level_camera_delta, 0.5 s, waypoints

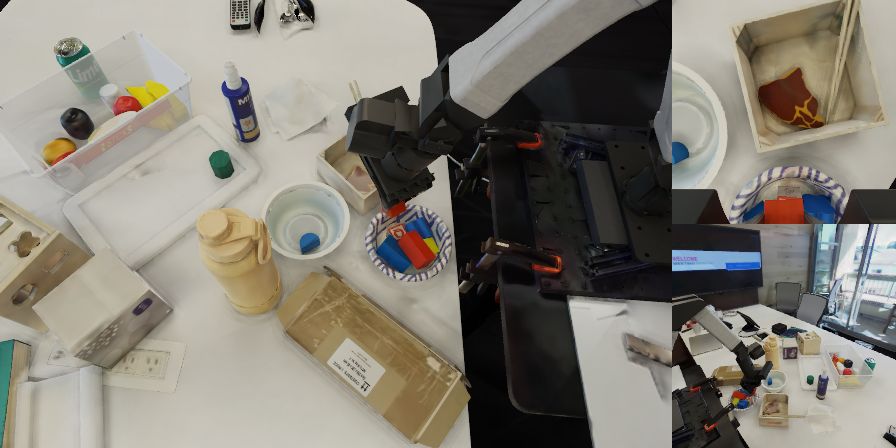R 99 622 354, -18 94 28, 88 3 48, 26. Camera 723, 0 89 45, 100 0 0

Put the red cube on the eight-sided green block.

R296476582526443527489
